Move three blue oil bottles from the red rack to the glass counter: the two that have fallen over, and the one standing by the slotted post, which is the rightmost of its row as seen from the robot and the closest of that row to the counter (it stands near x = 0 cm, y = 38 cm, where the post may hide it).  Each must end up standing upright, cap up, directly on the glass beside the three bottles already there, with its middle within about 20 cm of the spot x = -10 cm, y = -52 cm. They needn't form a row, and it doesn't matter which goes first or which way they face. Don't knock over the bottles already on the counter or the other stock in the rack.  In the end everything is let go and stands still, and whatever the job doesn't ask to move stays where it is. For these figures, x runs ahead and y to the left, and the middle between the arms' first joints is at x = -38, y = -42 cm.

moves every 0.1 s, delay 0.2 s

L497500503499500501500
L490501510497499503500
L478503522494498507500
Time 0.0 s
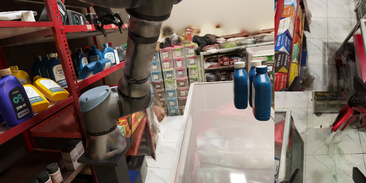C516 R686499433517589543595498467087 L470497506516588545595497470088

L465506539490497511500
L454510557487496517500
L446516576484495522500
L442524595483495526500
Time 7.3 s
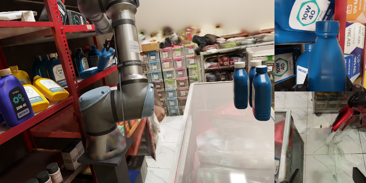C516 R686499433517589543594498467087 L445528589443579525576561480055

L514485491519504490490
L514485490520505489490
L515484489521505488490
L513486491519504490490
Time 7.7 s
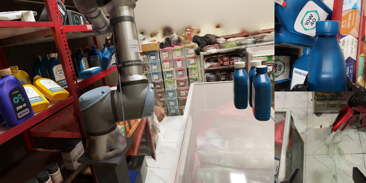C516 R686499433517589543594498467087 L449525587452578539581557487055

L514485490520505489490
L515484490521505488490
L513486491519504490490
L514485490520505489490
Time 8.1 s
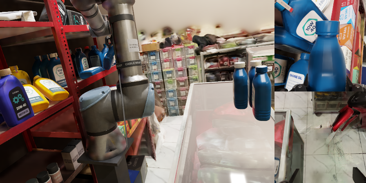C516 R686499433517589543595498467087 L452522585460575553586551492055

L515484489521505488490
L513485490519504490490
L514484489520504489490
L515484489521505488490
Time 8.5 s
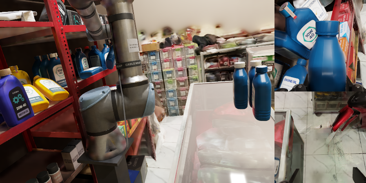C516 R686499433517589543595498467087 L455520583469568566590544496055

L513485490519504489490
L514484489520505489490
L515483489522505488490
L513485490519504490490
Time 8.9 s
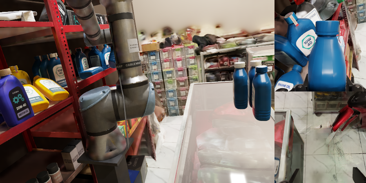C516 R686499433517589543595498467087 L459517580478559577593536499055

L513484489520505489490
L513485489520505489490
L513485489519504489490
L513485490518504490490
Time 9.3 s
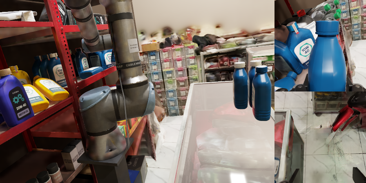C516 R686499433517589543595498467087 L462515578486548587596528501055

L513486490517504490490
L512488491516504491490
L511489491515504491490
L510490492514503492490
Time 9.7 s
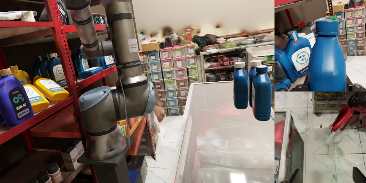C516 R686499433517589543595498467087 L465512576492535593598519501055

L509490493513503493490
L508491493512503493490
L507491494511503494490
L507492494510503495490
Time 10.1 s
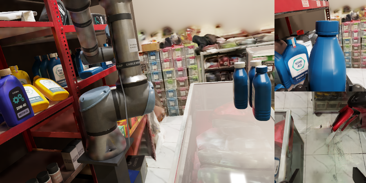C516 R686499433517589543595498467087 L467510574497524597599513500055

L506493495509502495490
L505493495507502496490
L505494496507501496490
L505494496506501496490
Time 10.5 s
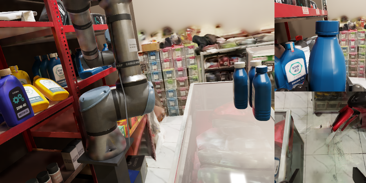C516 R686499433517589543595498467087 L468509573500516599600509499055

L504494496506501497490
L504495497506501497490
L504495497505502497490
L504495497505502497490
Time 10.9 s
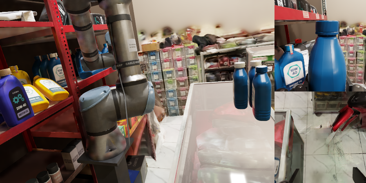C516 R686499433517589543595498467087 L469508572501512599600506498055

L504495497505502497490
L504495497505501497490
L504495497505501497490
L504495497505501497490
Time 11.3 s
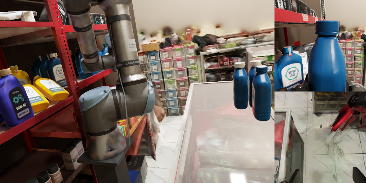C516 R686499433517589543595498467087 L470507572503508600600504497055

L504495497505501497490
L504495497505501497490
L504495497505501498490
L503496497504501498490
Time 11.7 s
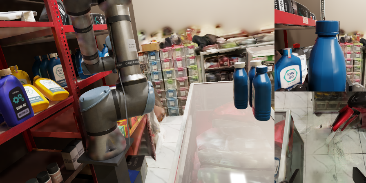C516 R686499433517589543595498467087 L471507571503504600600502497055

L503496498
L502497498
L502497499
L501497499
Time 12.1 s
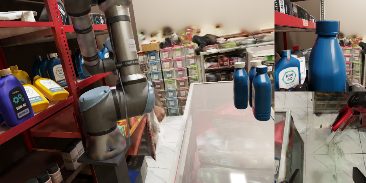C516 R686499433517589543595498467087 L471506571504501600600500496055

L501498499
hold
hold
hold
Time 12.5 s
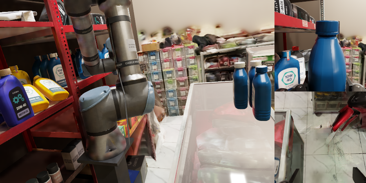C516 R686499433517589543595498467087 L472506570504500600600500496055

hold
L505501500499502500490
L519506498499506500490
L541514495500512500490
L569524488500520500490
L597535479500528500490
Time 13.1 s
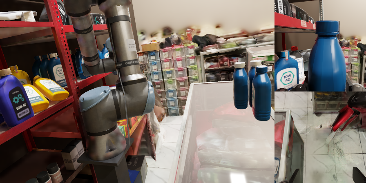C516 R686499433517589543595498467087 L473506570506500600600500494055

L623545464500537500490
L601538468500530500490
L615543451500536500490
L627549431500541500490
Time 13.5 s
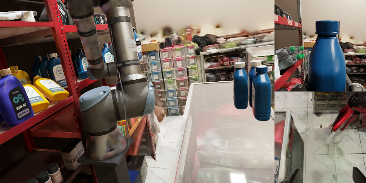C516 R686499433517589543595498467087 L494513566527500596596500473055

L603540440500534500490
L617547417500541500490
L585535434499530500490
L598543407499538500490
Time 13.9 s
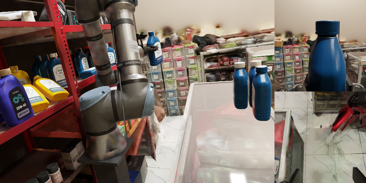C516 R686499433517589543595498467087 L522523553555500583583500445055

L573533426499529500490
L586541395499538500490
L564532417500529500490
L573540384500538500490
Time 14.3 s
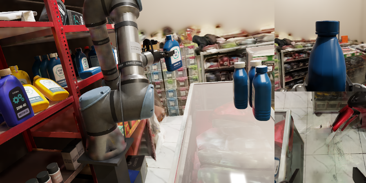C516 R686499433517589543595498467087 L545532535576500564564499424055

L553531409500529500490
L558538376499538500490
L541529404499529500490
L542536373499538500490
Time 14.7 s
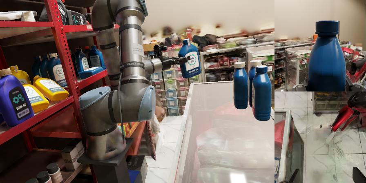C516 R686499433517589543595498467087 L560540514590500543543500410055

L529527402499529500490
L526533373499536500490
L518536353499541500490
L511530378499534500490
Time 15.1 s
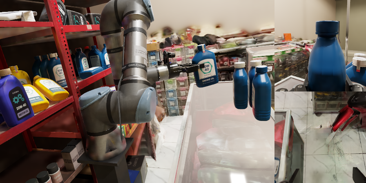C516 R686499433517589543595498467087 L572547487599500517517499401055

L502531367500537500490
L491530366500537501490
L490524395500529501490
L484523395499529501490
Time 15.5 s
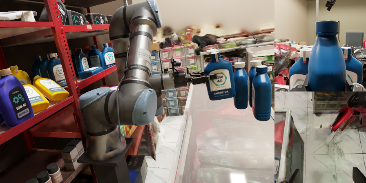C516 R686499433517589543595498467087 L577555452599499483483499401055

L479521405499527501490
L478518414499525501490
L480514432500520500490
L486509455500514500490
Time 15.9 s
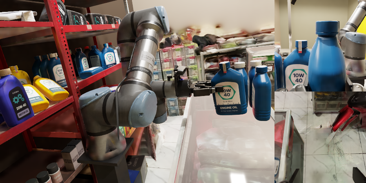C516 R686499433517589543595498467087 L574561429592500461461499408055

L491505474500508500490
L495503487499504500490
L498502494
L499501497
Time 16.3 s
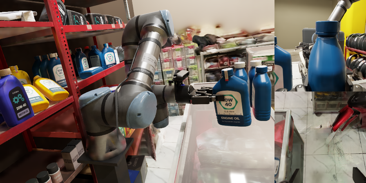C516 R686499433517589543595498467087 L570564413585500447447499415055

hold
hold
hold
hold
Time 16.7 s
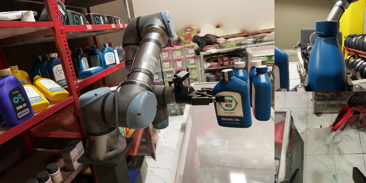C516 R686499433517589543595498467087 L570564412584500446446499416055

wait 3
L500501501
L500502501
L500503501
L500504501
L500504500
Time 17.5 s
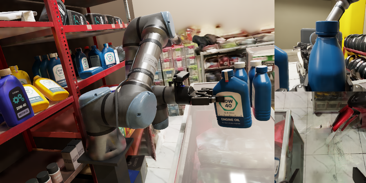C516 R686499433517589543595498467087 L569564412584500446446498416055

L500504500
L500504500
L500504500
L500504500
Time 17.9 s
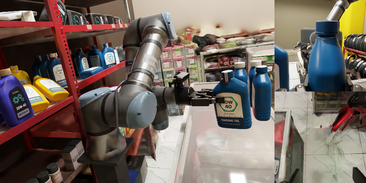C516 R686499433517589543595498467087 L569565412584500446446498416055

L500504500
L500504500
L500504500
L500504500
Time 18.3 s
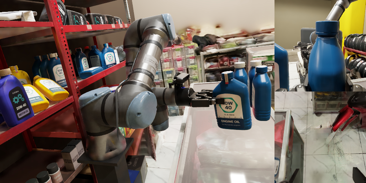C516 R686499433517589543595498467087 L569566412584500446446498416055

L500504500
L500504500
L500504501
L500504501
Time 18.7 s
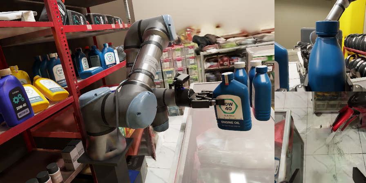C516 R686499433517589543595498467087 L569567412584500446446498416055

L500504501
L500504500
L500504500
L500504500
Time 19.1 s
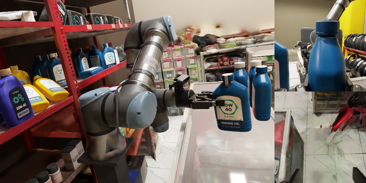C516 R686499433517589543594498467087 L569568412584500446446498416055

L500504500
L500504500
L500504500
L500504500
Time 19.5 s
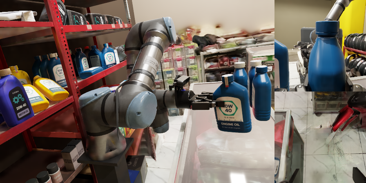C516 R686499433517589543594498467087 L569569412584500446446498416055

L500504500
L500504500
L500504500
L500505500
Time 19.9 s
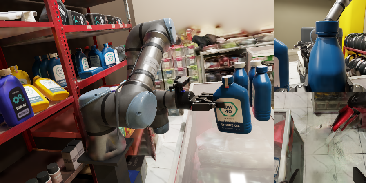C516 R686499433517589543594498467087 L569570412584500446446498416055

L500505500
L500500500
hold
L500499500
L500498500
L501497500
L501497500
L501497499
L500498499
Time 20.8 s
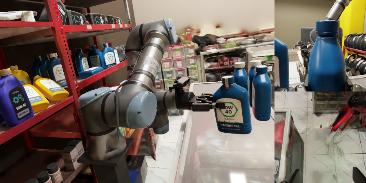C516 R686499433517589543594498467087 L569570412584500446446498416055

L500498499500500500533
L500499500500500500533
L500498500500500500533
L500498500500500500533
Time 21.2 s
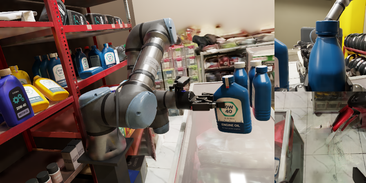C516 R686499433517589543594498467087 L570569412584500446446498416055

L499492501500500500529
L498485501500500500512
L498467502
L497451502501500500500
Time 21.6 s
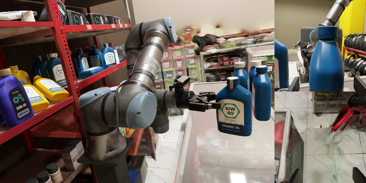C516 R686499433517589543594498467087 L570568412584500446446498416088

L497438502
L496429502
L496432502501500499463
L496437501501500499463
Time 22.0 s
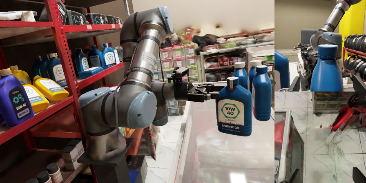C516 R686499433517589543594498467087 L569558413584500446446499416087

L497455501501500499463
L497471500
L498484500501500500476
L499493500501500500492
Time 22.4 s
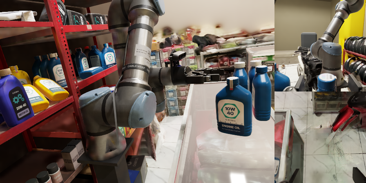C516 R686499433517589543594498467087 L568543413584500446446500416066

L499497500
hold
hold
hold
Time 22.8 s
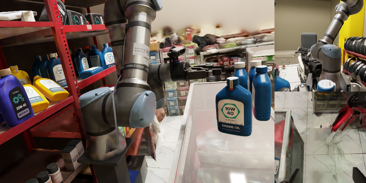C516 R686499433517589543594498467087 L568540413584500446446500416050

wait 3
L502500505499499500500
L506498516499495500500
L512496536499489500500
L518493560499482500500
